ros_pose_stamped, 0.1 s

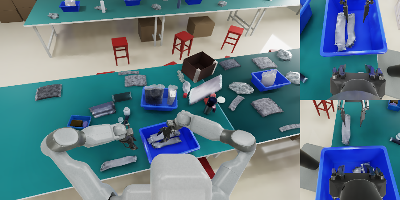R 469 -43 216, -8 47 -88, 96 26 6, 60. L 425 124 213, 14 -37 -92, -96 -27 -4, 63. Camera -62 53 1345, 63 -2 -78, 0 -100 2
right_pose: {position: {x: 0.4694, y: -0.0432, z: 0.2162}, orientation: {x: -0.583, y: -0.773, z: -0.172, w: 0.179}}
right_gripper: {position: 0.0604}
left_pose: {position: {x: 0.4252, y: 0.1242, z: 0.2134}, orientation: {x: 0.779, y: -0.594, z: 0.170, w: 0.106}}
left_gripper: {position: 0.0630}

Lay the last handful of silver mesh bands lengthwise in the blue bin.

right_pose: {position: {x: 0.4549, y: -0.0129, z: 0.2053}, orientation: {x: -0.583, y: -0.774, z: -0.172, w: 0.179}}
right_gripper: {position: 0.0651}
left_pose: {position: {x: 0.4126, y: 0.1565, z: 0.2057}, orientation: {x: 0.780, y: -0.593, z: 0.167, w: 0.109}}
left_gripper: {position: 0.0634}
